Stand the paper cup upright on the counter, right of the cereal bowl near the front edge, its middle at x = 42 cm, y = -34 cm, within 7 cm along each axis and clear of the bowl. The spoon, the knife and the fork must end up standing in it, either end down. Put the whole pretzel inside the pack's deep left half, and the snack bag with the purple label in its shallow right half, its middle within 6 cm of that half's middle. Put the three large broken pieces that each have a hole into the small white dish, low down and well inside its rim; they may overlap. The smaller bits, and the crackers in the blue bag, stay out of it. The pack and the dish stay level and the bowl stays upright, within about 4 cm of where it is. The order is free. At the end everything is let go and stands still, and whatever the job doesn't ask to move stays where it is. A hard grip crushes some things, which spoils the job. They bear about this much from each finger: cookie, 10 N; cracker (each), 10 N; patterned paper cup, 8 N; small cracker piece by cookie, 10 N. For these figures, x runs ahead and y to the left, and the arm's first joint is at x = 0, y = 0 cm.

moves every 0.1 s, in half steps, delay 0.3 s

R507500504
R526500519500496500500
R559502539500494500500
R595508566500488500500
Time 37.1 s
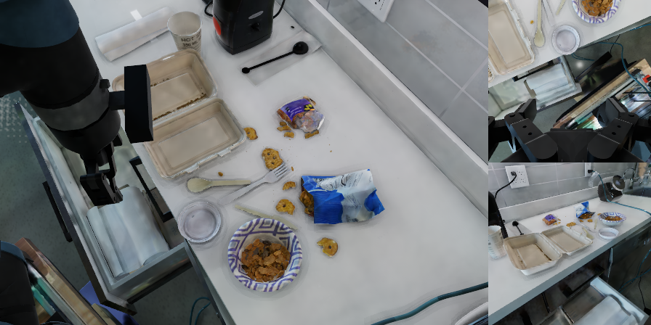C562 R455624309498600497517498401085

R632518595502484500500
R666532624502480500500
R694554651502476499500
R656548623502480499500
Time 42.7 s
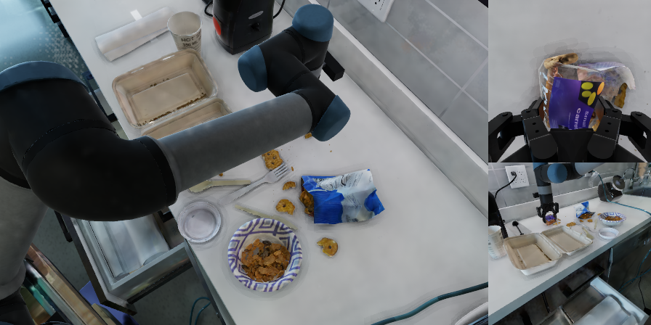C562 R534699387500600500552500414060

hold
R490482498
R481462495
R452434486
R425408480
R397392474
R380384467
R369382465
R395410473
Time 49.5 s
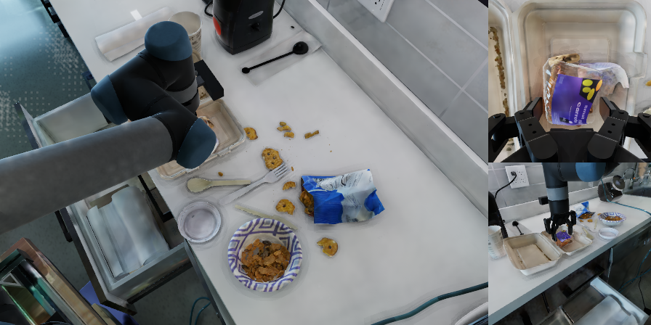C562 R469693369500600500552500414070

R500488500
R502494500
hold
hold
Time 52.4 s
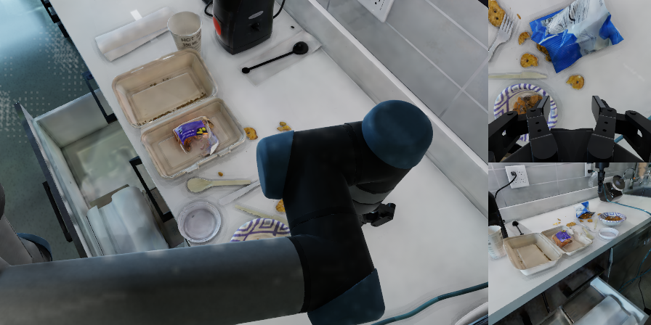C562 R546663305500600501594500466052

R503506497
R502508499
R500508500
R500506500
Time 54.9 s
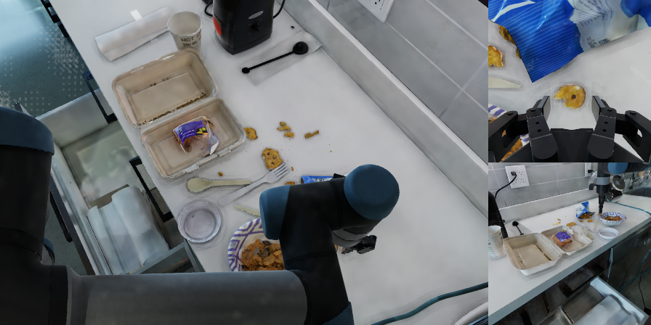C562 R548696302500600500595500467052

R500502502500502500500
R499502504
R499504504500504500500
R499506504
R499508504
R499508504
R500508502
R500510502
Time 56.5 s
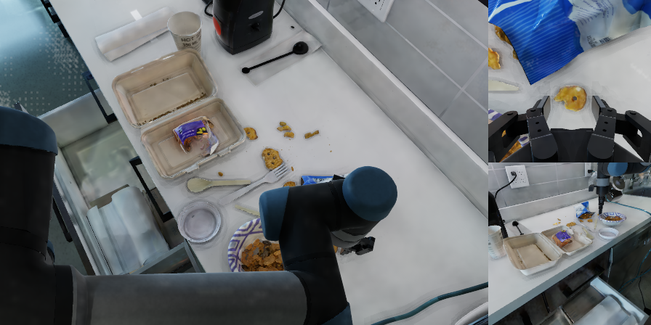C562 R547698303500600500594500466052

R500508502
R500508502
R500510502
R500510502
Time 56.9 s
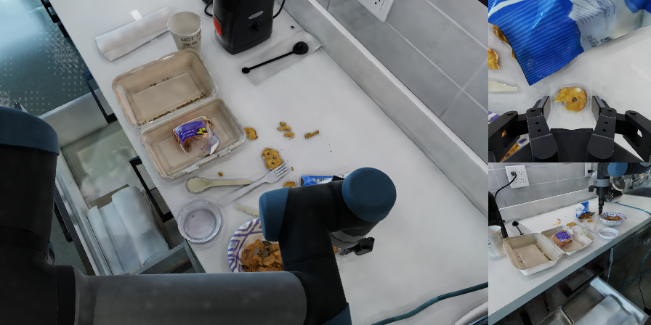C562 R547699303500600500594500466052

R500510502
R501510502
R501510502
R500510502
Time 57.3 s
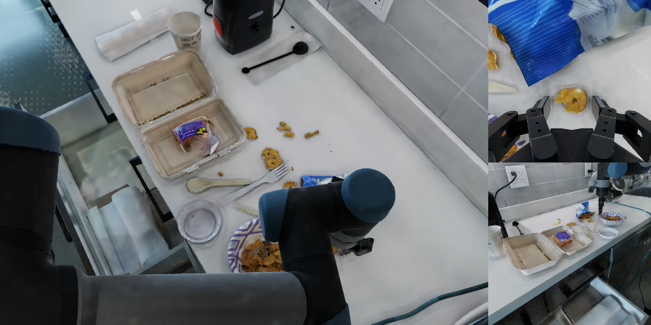C562 R547699303500600500594500466052

R500510502
R500510502
R500510502
R500510502
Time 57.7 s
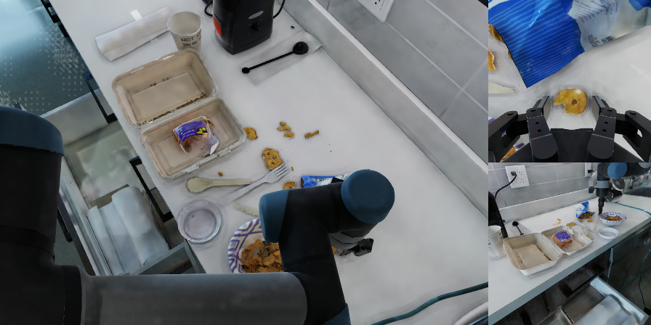C562 R547700303500600500594500466052

R500500500
hold
R500498500
R498496500
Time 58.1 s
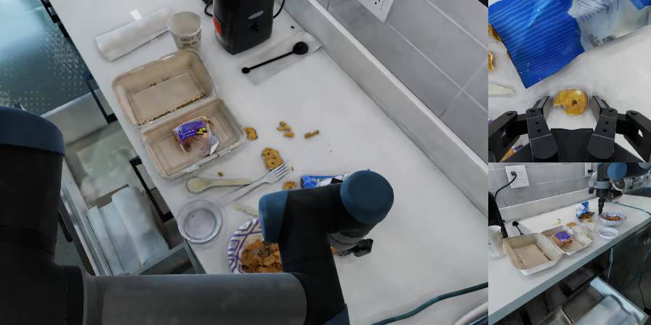C562 R547701303500600500594500466052

R498494500
R500492502
R500492502
R501492502
R501492502
R501494502
R501496502
R501496502
R501496502
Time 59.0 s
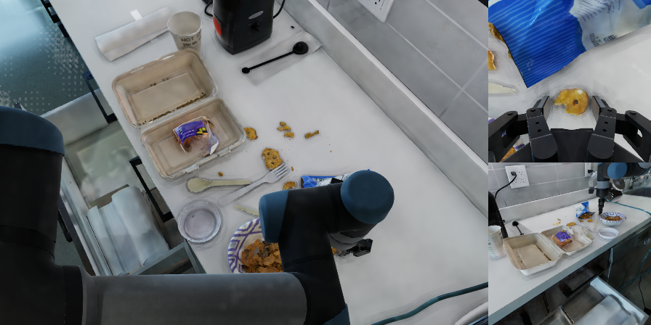C562 R547701303500600500594500466052

R501496502
R501496502
R501496502
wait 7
R500502500500500500491
R500502500500500500491
R500502500500500500491
hold
hold
hold
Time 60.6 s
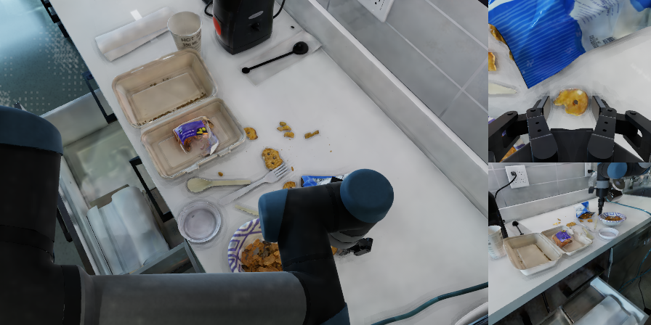C562 R547700303500600500594500466049

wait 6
R496480499
R494458501
R477420503
R459386507
R436368511
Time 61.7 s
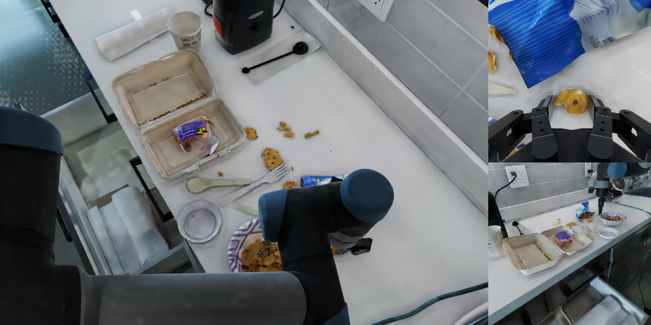C562 R547700303500600500594500466043

R414360515
R395364518
R378372520
R402406516
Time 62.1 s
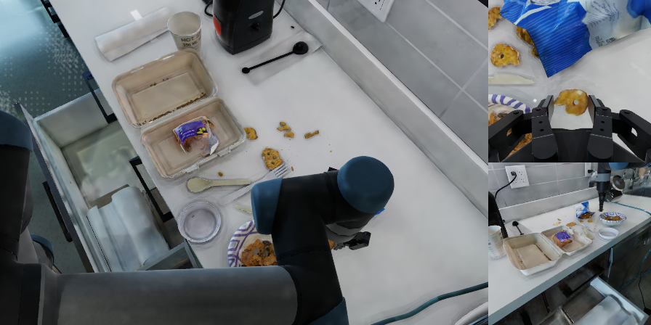C562 R544691303500600500594501466043

R430436510
R457464506
R477480503
R487490501
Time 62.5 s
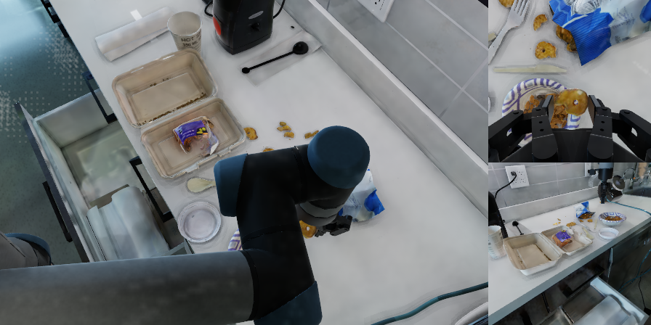C562 R530675306500600500594500466043

R494494501
R496496499
hold
hold
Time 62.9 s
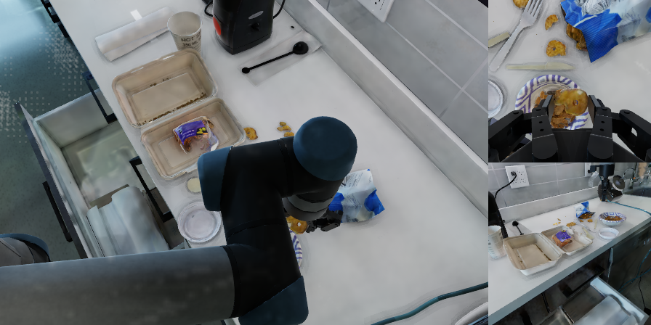C562 R527672306500600500594500466043

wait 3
R488506505
R455522516
R404542531
R350564542
R302584547
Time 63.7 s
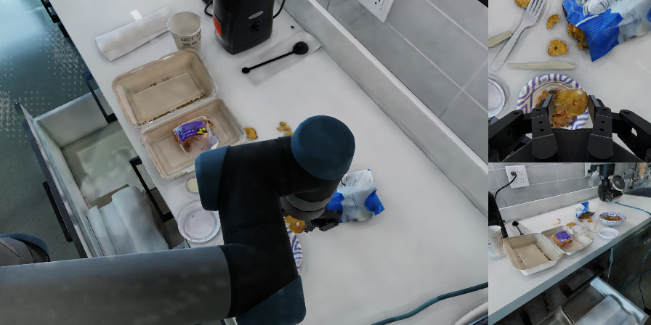C562 R526671306500600500594500466043

R272598544
R317578533
R318578523
R337572513
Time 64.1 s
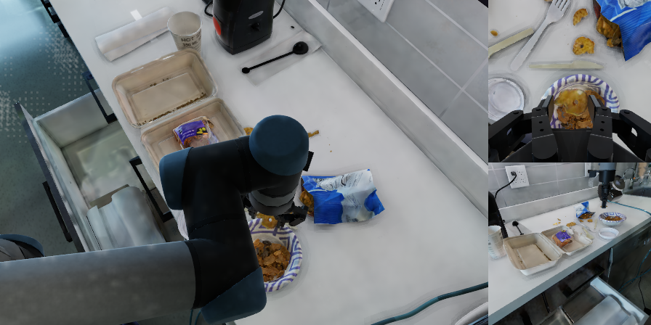C562 R510678311500600500594500466043

R363560506
R403544504
R440526500
R469514501
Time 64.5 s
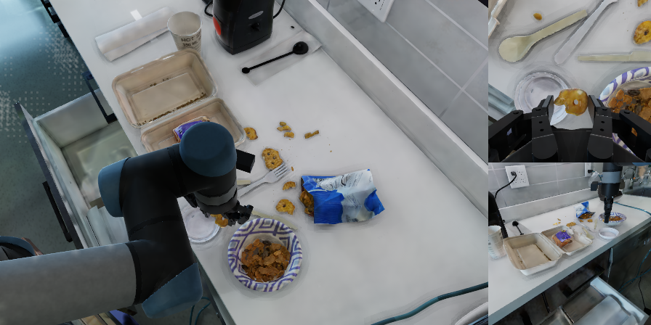C562 R487688314500600500594500466043

R485506501
R494502501
hold
hold
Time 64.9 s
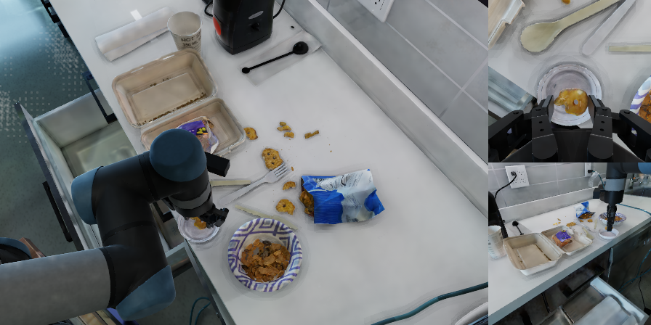C562 R478692314500600500594500466043

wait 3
R501514502
R501540504
R501554504
R501550504
R500538502
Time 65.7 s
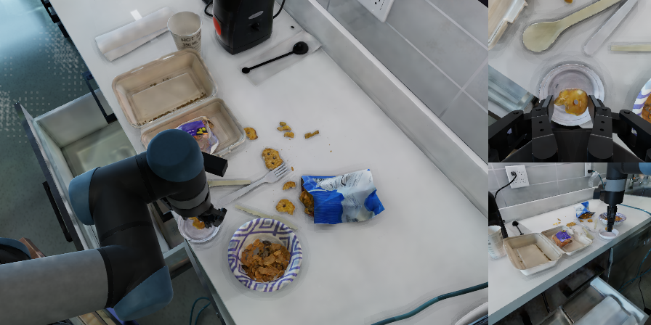C562 R477692314500600500594500466043

R500524502
R498514500
R498508500
R498506500
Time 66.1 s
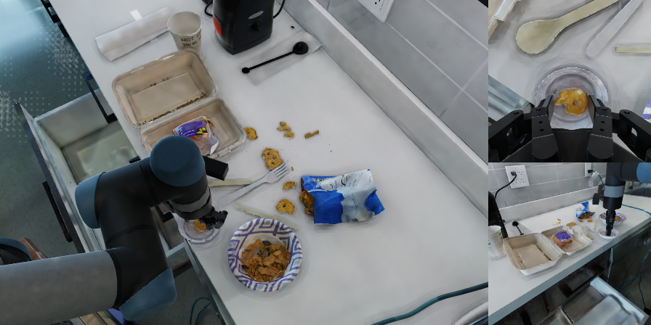C562 R478698315501600501594500466043

R500504500
hold
hold
hold
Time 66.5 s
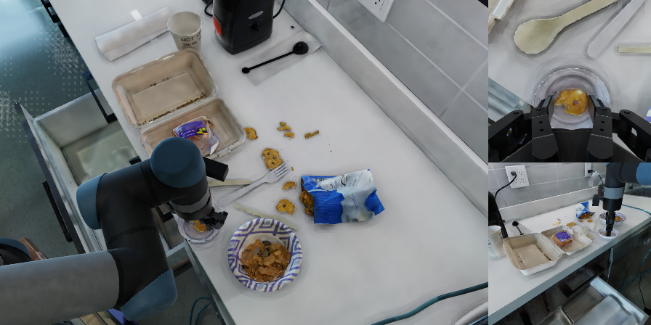C562 R478699315501600501594500466043

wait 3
R500498500500500500505
R500498500500500500505
R500498500500500500505
R502498500500500500505
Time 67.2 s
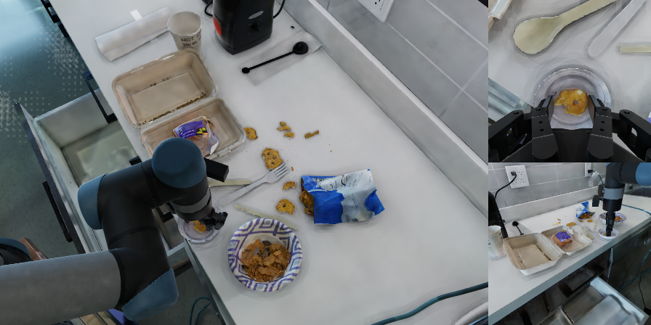C562 R477699315500600500594500466043

hold
hold
hold
hold
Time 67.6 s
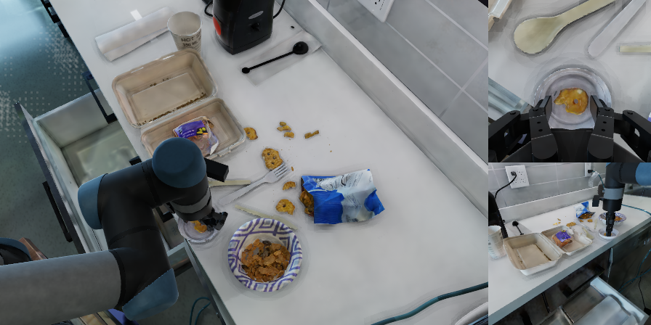C562 R477699315500600500594500466048

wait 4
R500484500
R502466500
R512434503500516500500
R523406506500534500500
R541390508500550500500
R557382511500560500500
R575386514500566500500
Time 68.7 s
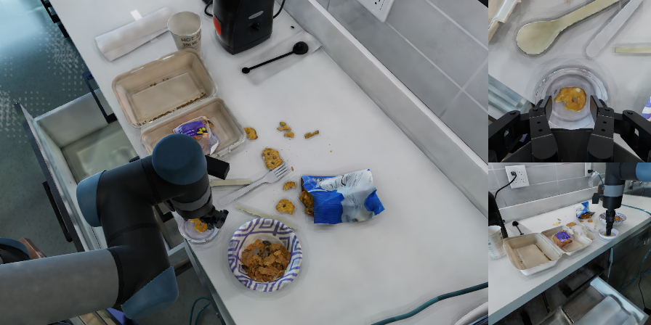C562 R478696315500600500593500464048

R588392517500568500500
R573420513500552500500
R552448508500536500500
R530472505500520500500
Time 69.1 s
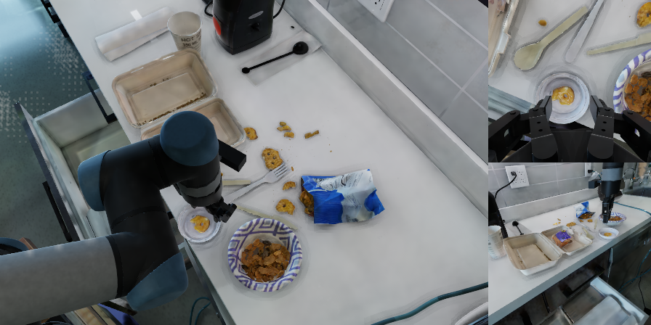C562 R484682317500600500583500444048

R516488502500510500500
R508496500
hold
hold
